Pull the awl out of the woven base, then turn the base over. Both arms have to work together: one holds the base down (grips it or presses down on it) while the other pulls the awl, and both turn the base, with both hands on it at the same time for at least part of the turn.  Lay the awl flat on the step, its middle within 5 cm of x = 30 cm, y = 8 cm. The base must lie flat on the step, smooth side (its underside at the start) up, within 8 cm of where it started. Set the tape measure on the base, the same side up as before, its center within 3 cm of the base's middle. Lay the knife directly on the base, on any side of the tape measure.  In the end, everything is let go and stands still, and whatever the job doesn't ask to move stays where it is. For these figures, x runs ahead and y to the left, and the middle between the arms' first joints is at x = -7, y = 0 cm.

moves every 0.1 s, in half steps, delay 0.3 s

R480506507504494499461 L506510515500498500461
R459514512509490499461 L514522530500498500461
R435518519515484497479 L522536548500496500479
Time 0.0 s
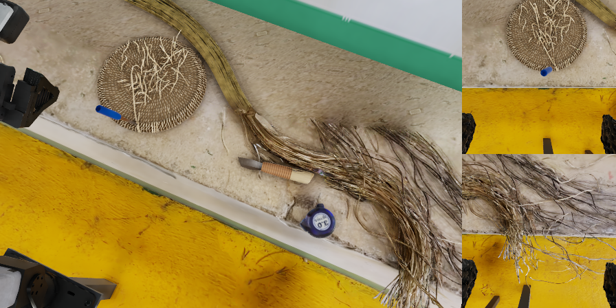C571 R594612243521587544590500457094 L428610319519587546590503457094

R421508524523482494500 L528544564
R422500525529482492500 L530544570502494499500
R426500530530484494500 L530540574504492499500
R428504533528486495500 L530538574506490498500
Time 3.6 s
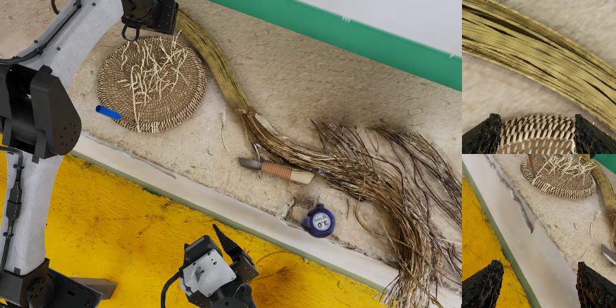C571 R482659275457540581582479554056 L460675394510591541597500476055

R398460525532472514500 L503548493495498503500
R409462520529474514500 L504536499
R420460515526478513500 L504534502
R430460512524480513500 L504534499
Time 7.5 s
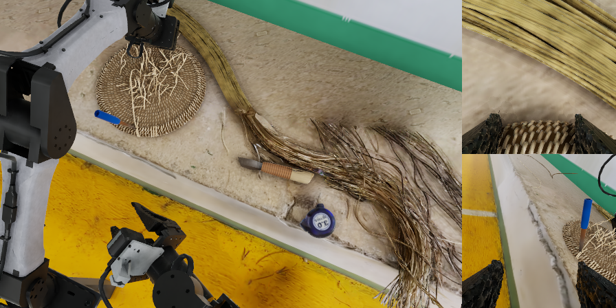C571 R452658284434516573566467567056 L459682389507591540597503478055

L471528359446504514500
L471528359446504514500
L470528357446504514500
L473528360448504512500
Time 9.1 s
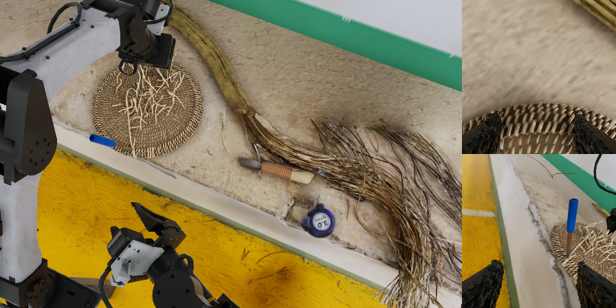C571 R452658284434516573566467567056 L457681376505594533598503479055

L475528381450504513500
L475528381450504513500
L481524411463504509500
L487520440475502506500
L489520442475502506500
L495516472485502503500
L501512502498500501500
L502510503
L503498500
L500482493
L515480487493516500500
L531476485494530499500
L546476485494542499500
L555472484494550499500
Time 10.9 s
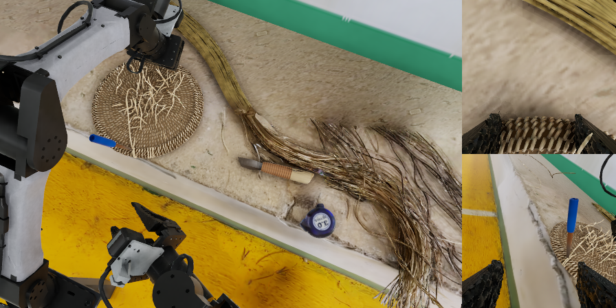C571 R452658284434516573566467567056 L464683376509595531593504463055

L514504488499522498500
L510512490499516498500
L505514482494514499500
L496516473490512502500
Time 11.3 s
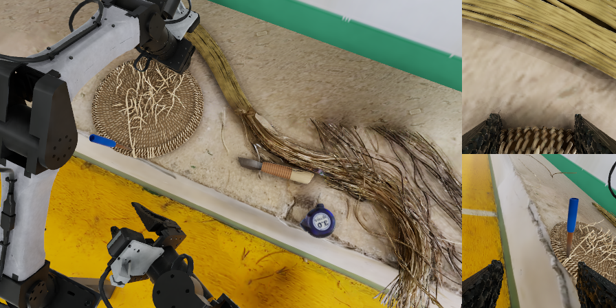C571 R452658284434516573566467567056 L468683376513595528586503449055

L484520457483510507500
L474524442476510512500
L467526428473510514500
L456528416468510517500
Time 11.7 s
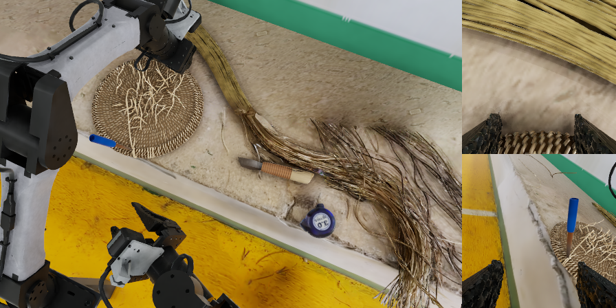C571 R452658284434516573566467567056 L468683376514595529585503448055

R495502506 L445526402464508518500
R489504512 L435526394462508519500
R478508525 L427524385462508519500
R471518532 L417522375459508522500
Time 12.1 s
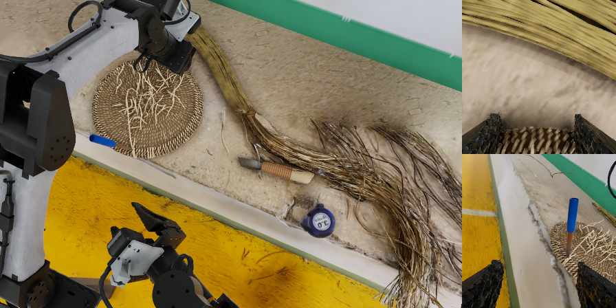C571 R451658284434516573566467567056 L468683375515594529585503448055

R468532537495500496500 L412522369457510523500
R480534524494500495500 L420524383457508523500
R480532524494498495500 L417526382457508523500
R489528515497498495500 L422526393459506522500
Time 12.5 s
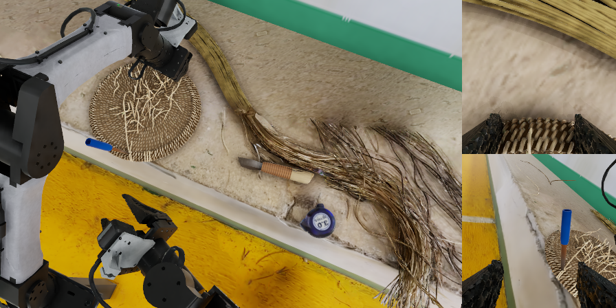C571 R446656289433514573567468567056 L466682370516594530585503447055

R483528522 L418524387458506524500
R485530520 L415526386458506524500
R486530522497498495500 L413524387458504524500
R489528520497500495500 L415526389457504526500
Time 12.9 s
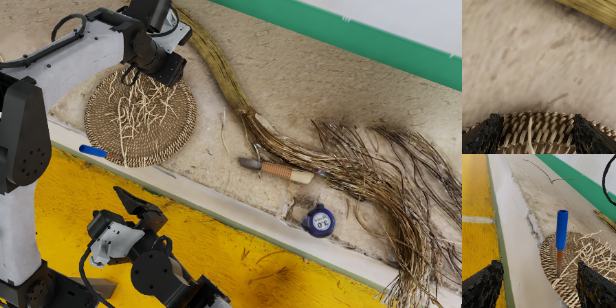C571 R443657291433514573567468567056 L463682367516594529584502446055

R493526517 L417526392457504526500
R494526516 L417526392458504524500
R496528515 L414526392458504524500
R496528515 L413526390457504526500
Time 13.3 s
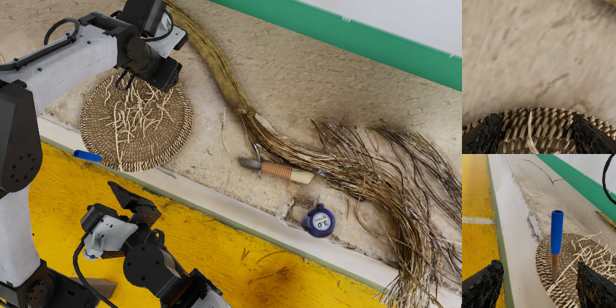C571 R440658294433514573567468567056 L461681364516594529584502445055

R499528513 L417526397457502526500
R502526510 L421526399458502524500
R506526508 L424526402458502524500
R506524508 L424528402458502524500
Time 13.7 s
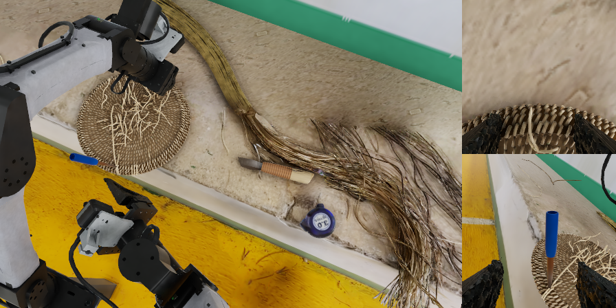C571 R439658295433515573567468567056 L460681362516595528583502445055

R505522507 L426526405458502524500
R502512503 L426526405458502524500
L426528405458502524500
R499496498 L426526405458502524500
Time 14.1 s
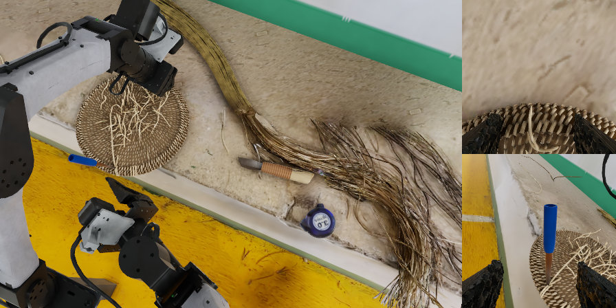C571 R439661296434517573566467567056 L459681362516595528583502445055

R499496498 L426526405458502524500
L426528405458502524500
L426528405458502524500
L426528405458502524500
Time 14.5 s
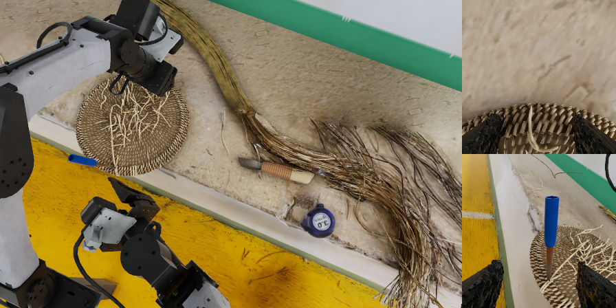C571 R439662296434517573566467568056 L459681362516595528583502445055

R500496500 L426528405458502524500
L426528405458502524500
L426526405458502524500
L426528405458502524500
L426528405458502524500
L426526405458502524500
L445524429469502519500
L462520453479500512500
L463520455479500512500
L481516479489500508500
L500510503498500501500
L498510504
L495498503
L490480497
L487448492
L485418489
L486416490
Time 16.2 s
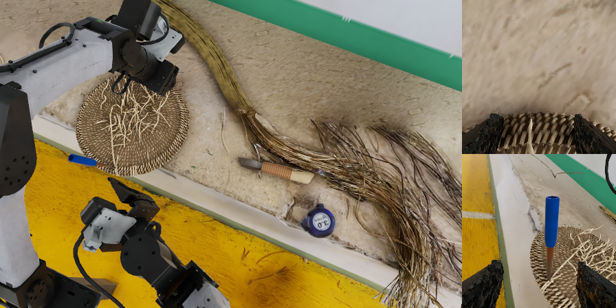C571 R439662296434517573566467568056 L460682363517594529583502445055

L476422466493496505500
L464430442490492507500
L454430425487488509500
R496498505 L449428411485488510500
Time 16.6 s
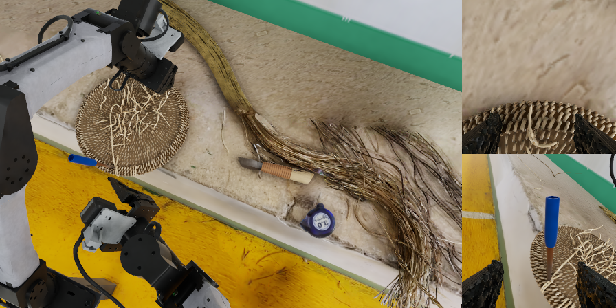C571 R439662296434517573566467568056 L459680361515596524583501445055

R494498512501504502500 L447434400482486513500
R492498516 L448440402480486514500
R488504525502508499500 L449446404480486514500
R486520532501512494500 L448450405482486513500
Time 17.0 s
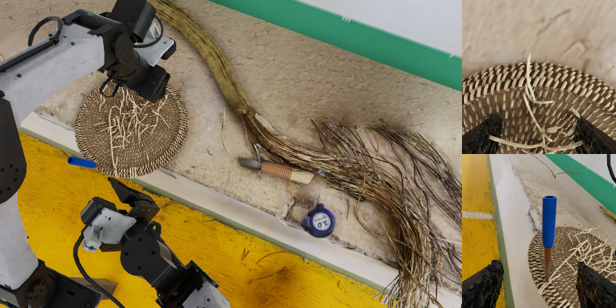C571 R439661297434516573566467568056 L454677351509598515586500449055

R486532536500514493500 L446452403482488513500
R486540539498514490500 L458472422487490509500
R486544536495512489500 L469486446493492507500
R489544532495510489500 L478496462498496504500
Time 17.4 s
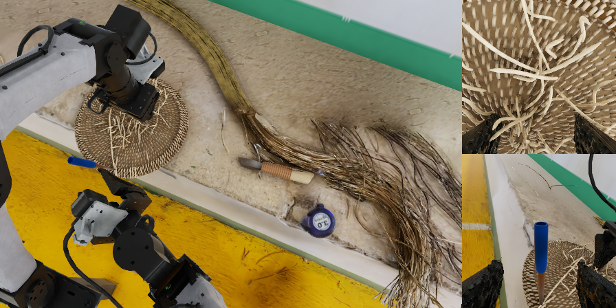C571 R435657301434511575568467565056 L448677337501600503589500455055

R490546531493510490500 L486492480
R492546530492508489500 L487496485
R494546529492508489500 L488500484
R498546526492508489500 L488504484
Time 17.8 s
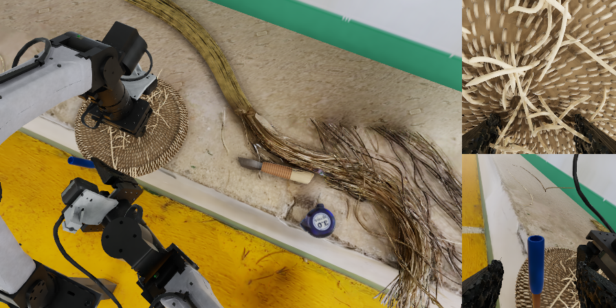C571 R432657305436509576570466563056 L445679332499600500590501457055

R501546522492508489500 L488506484
R502548520492508489500 L487512482
R501546519493506490500 L487518482
R501546522493506490500 L487524482494498502500
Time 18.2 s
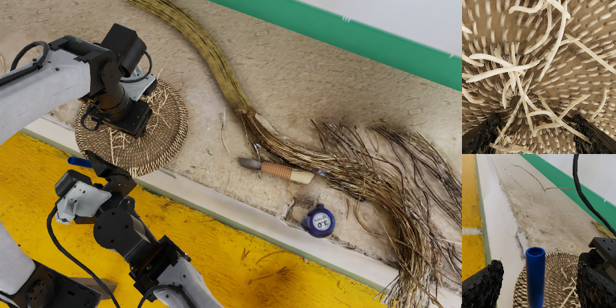C571 R429657308436510576570466563056 L445679332499600502590502457055

R504544519493506490500 L487526482492498503500
R506544515493506490500 L487524482492498503500
R507542510493506490500 L486524480492498503500
R507540507493506490500 L487524482492498503500
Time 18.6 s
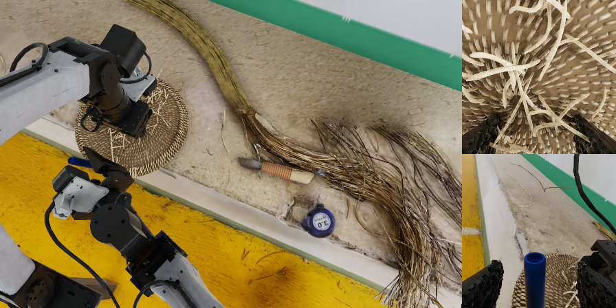C571 R428658311437510577570466563056 L445679332499600502590502457055

R506540505493506490500 L487524482492498503500
R506540505493506490500 L486524480492498503500
R506536505494506492500 L486524480492498503500
R505526504495504493500 L486524480492498503500
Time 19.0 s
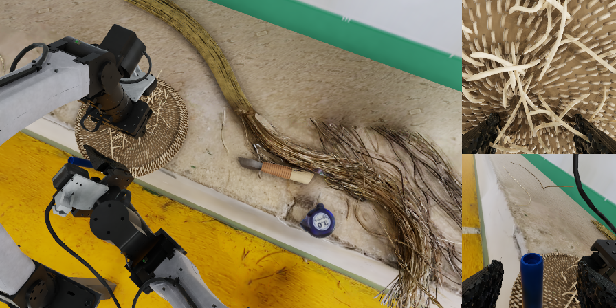C571 R428659311437511577570465562056 L445679332499600502590502457055

R504512502 L487524482492498503500
L487524482492498503500
R498492501 L487524482492498503500
R498490501 L486524480492498503500
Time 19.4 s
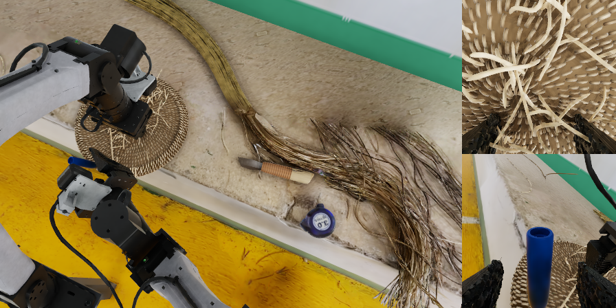C571 R429665311439516578570464562056 L445679332499600502590502457055

R498492501 L487524482492498503500
R499496498 L487524482492498503500
L487524482492498503500
L487524482492498503500
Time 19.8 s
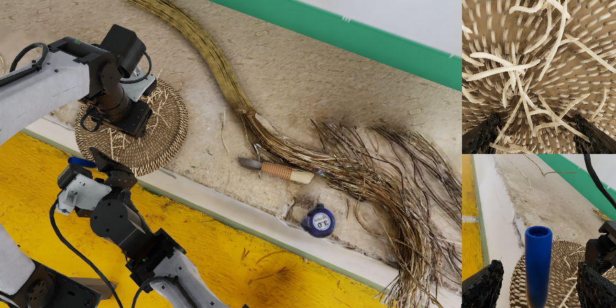C571 R429664312439516578570464562056 L445679332499600502590502457055

R498498497501500502460 L486518480492498503500
R497498495501500502460 L486510480492498503500
R497500495501500502464 L487512482492498503500
R498500497501500502484 L487512482492498503500
R498500497501500502487 L487512482492498503500
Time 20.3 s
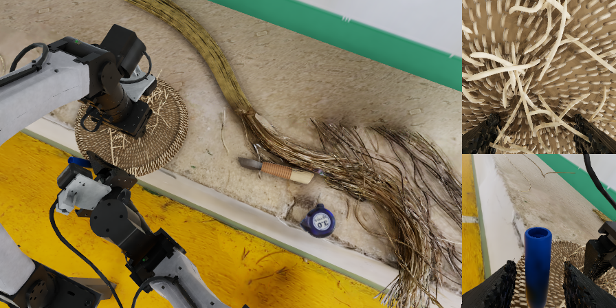C571 R429664312439516578570464562016 L445679332499600502590502457055

R498500497501500502487 L487512482492498503500
R494490495501500502487 L487512482492498503500
R491480494 L486512480492498503500
R487466495 L487512482492498503500
R485452496 L487512482492498503500
R481440494 L487512482492498503500
R477426492 L487512482492498503500
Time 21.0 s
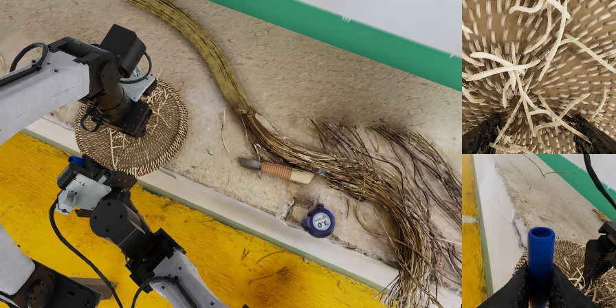C571 R429664312440516578570464562014 L445679332499600502590502457055

R510426493498502497490 L487512482492498503500
R541428493495502489490 L486512480492498503500
R556430492494502487490 L487512482492498503500
R576434490488504479490 L486486490494498502500
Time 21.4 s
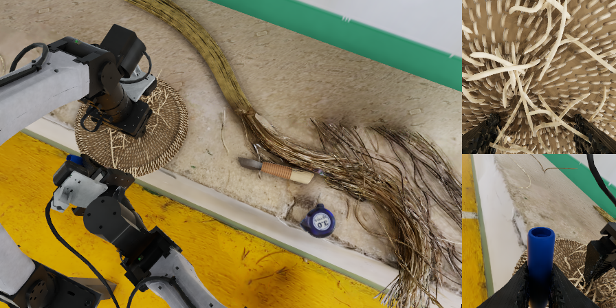C571 R428664312441520578570464562014 L445679332499600502590502457055

R596450501486508473490 L487458499497500502500
R597474503482508471490 L490442507
R589490498481506469490 L485416513500500500500
R580496492480504468490 L475392517
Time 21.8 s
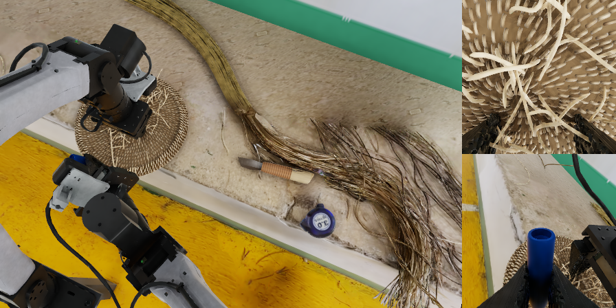C571 R435657311444528578568461563014 L445679332499600502590502457055

R577496488480504468490 L466382514
R560490485486502476490 L465402503
R563486485484504474490 L458404493503504493500
R568488486483504473490 L449404487505504487500
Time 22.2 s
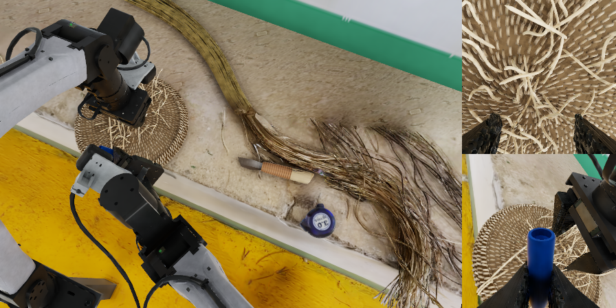C571 R447659313452543577564457564014 L445670337499600504591502459055

R572488488482506471490 L447392491510504483500
R581484494480508468490 L448382492523504469500
R585478496479510463490 L454382491530504459500
R584474497478510459490 L455396485535504453500
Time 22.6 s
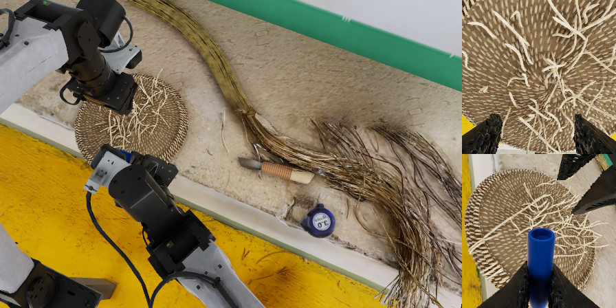C571 R455664312461557573558455567014 L438664339501600503592501462055

R584484495476510456490 L459412490539506451500
R586506491472510454490 L470424496542508448500
R590534486466510448490 L477426502546508448500
R594564480461510444490 L479424505551508447500
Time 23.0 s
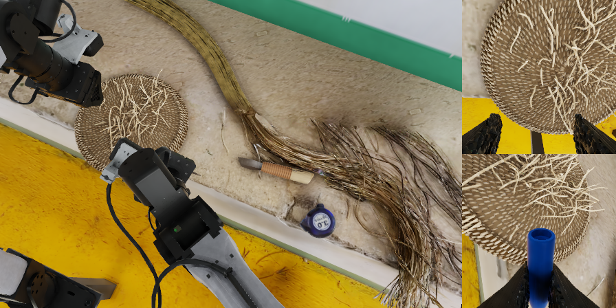C571 R465663314475569568554451569014 L428654337517598513594488467055

R598584475457510439490 L480420507555508446500
R600588471457512439490 L489420508553510453500
R595576472460510443490 L499424508548510464500
R581556472468508454490 L509428509542512476500
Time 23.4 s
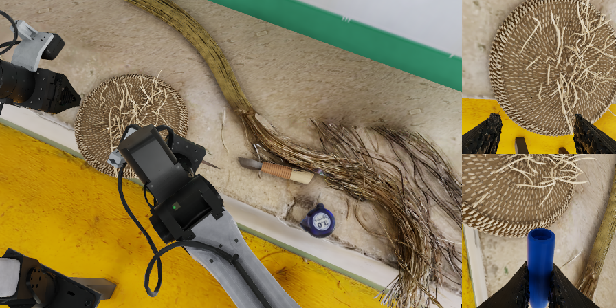C571 R475664316493579561547448572014 L420652336537589527591471469055

R565550471473506465490 L513434505535512483500
R551544472479506473490 L511438502529512489500
R538542478483504480490 L507442500527510493500
R533540481486504483490 L506444498525508494500
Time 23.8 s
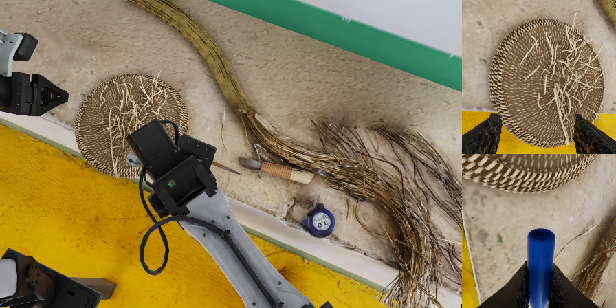C571 R483673315512586551540449577014 L419650337549580536586462466055

R530534484488502486490 L506446498524508496500
R530532484489502488490 L505446497522508497500
R528526485489502488490 L503452498520506498500
R527532483489502488490 L504464499514504500500
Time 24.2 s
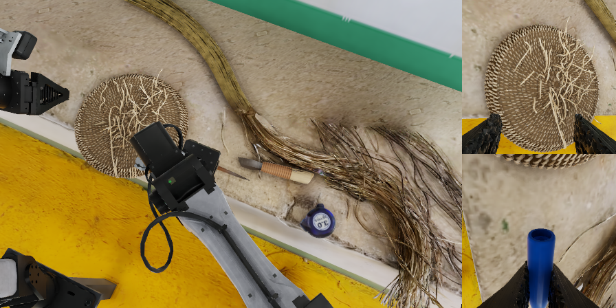C571 R485677314516587547538450578014 L419648337551578537585461464055

R526536484490502490490 L503480500507502500500
R525542483490502490490 L500492503
R523540484490502490490 L500498503
R521532488491502491490 L498498504
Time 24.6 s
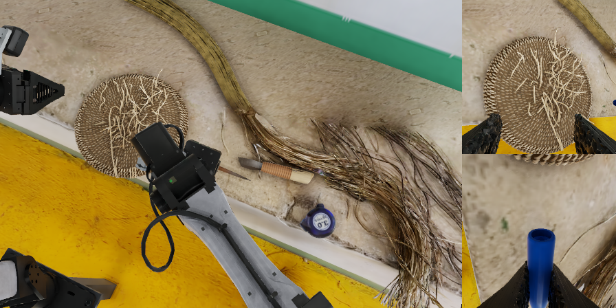C571 R486678314517587547537450578014 L420643336553574542583464459055

R520524491494502492490 L498498504
R520522491494502492490 L498498504
R520522491494502492490 L498498504
R519524489493502493490
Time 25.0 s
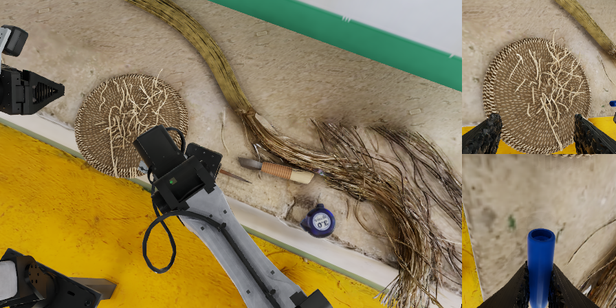C571 R486680314518587546537451579014 L420643336553574542583464458055

R518522490493502493490
R514516492494502495490
R509510491495502496490
R506504491 L499504498
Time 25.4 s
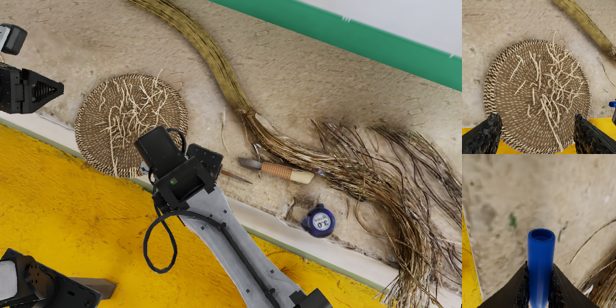C571 R487681313519587545537451579014 L420642337553573543583464458055

R504502492 L499504498
R503500493 L499504498
R503500493 L499504498
R501500494 L499504498
